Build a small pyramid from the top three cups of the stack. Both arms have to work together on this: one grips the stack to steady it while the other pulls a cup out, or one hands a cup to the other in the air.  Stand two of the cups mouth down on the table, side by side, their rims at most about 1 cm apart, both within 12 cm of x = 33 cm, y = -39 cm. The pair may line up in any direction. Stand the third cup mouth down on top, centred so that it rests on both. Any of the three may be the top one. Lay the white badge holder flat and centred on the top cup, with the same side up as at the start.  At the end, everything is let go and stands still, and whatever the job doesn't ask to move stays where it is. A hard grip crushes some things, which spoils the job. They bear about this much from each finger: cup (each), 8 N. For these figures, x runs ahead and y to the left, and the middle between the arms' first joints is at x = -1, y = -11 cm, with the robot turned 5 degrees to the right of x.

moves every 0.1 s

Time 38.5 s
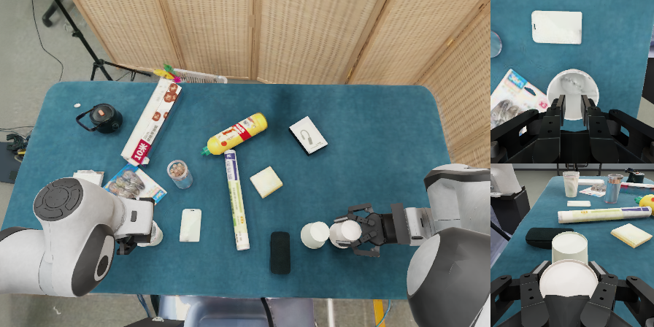C568 R561697279410544501501500600048e564569239 L431687278500600502500502400020e424549188

R500513500 L502518501
R500510501 L502514501
R501507501 L502511501
R501506501 L502508502
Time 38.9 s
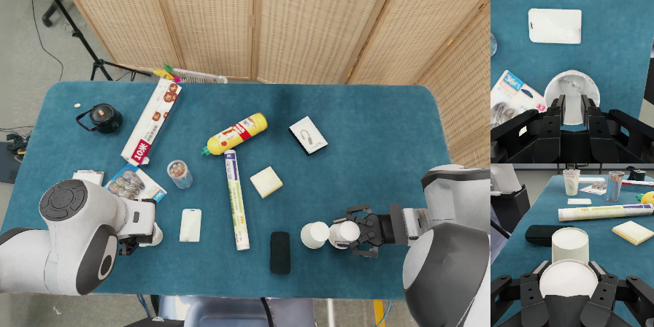C568 R560698279410544500501500600048e564570241 L431689278500600501500501400020e425548192

R501505501 L502507502
R500505500 L502507502
R500505500 L502507502
R501504500 L502506502
